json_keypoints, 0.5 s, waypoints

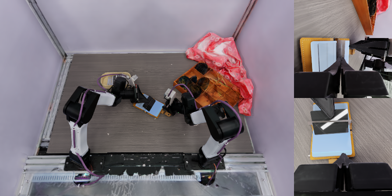R 312 -116 20, 49 76 -43, 84 -54 0, 0. L 348 -14 39, 23 -88 -42, -24 -47 85, 0. Camera -158 -29 966, 49 1 -87, -1 -100 -2
{"right": {"points": [253.3, -206.5, 72.3, 303.8, -110.2, 20.5, 320.5, -121.1, 20.5]}, "left": {"points": [320.3, 91.4, 89.4, 345.5, -18.8, 47.7, 350.4, -9.2, 30.4]}}

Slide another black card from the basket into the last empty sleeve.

{"right": {"points": [253.0, -207.2, 71.3, 302.5, -110.9, 18.6, 319.3, -121.7, 18.5]}, "left": {"points": [317.0, 83.0, 84.6, 340.6, -28.0, 44.1, 345.4, -18.8, 26.8]}}
